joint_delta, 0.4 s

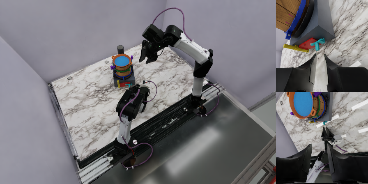R joints 39 104 130 -82 16 63, 324 -56 321, 58 15 -80, -35 -84 -41, 42. L joints -55 114 39 55 -40 31, 343 31 43, 94 -23 -25, -34 -66 -67, 20. Camera -183 311 940, 45 -29 -85, -54 -84 0

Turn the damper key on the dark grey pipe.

R500500500500500500501 L482466475494464493499
